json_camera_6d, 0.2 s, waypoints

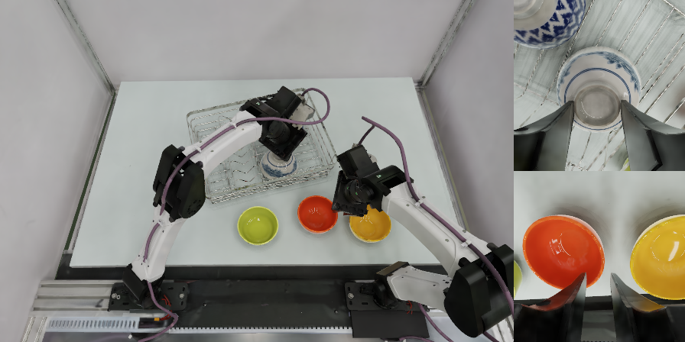R 222 100 911, -4 16 99, 97 25 0, 26. L 72 -56 1010, 35 17 92, 71 59 -38, 49. Camera 945, -3 -51 -86
{"right": {"position": [0.222, 0.100, 0.911], "rotation": [0.247, -0.956, 0.161, 0.968, 0.251, 0.003], "gripper": 0.026}, "left": {"position": [0.072, -0.056, 1.010], "rotation": [0.609, -0.789, -0.085, 0.710, 0.590, -0.384], "gripper": 0.049}}

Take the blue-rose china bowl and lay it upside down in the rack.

{"right": {"position": [0.224, 0.117, 0.941], "rotation": [0.241, -0.951, 0.194, 0.969, 0.247, 0.007], "gripper": 0.026}, "left": {"position": [0.078, -0.060, 1.006], "rotation": [0.566, -0.807, -0.166, 0.719, 0.582, -0.381], "gripper": 0.007}}
